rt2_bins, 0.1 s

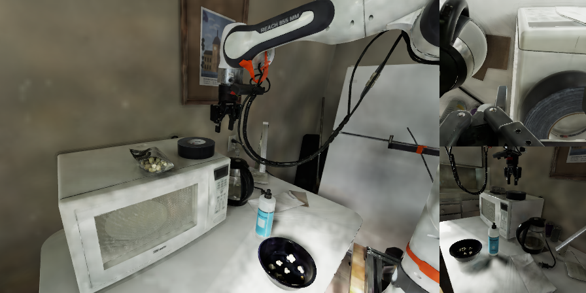R 611 -13 423, 8 -3 -100, 13 99 -2, 69. Camera 190 538 573, 59 -75 -30, -77 -64 5

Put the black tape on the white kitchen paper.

0 135 127 129 128 128 127 60
